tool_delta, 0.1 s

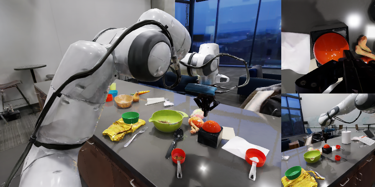R 311 377 717, 3 100 1, -66 2 75, 1. Camera 537, -2 32 95, 100 6 0

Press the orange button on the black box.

R484485512498502497501
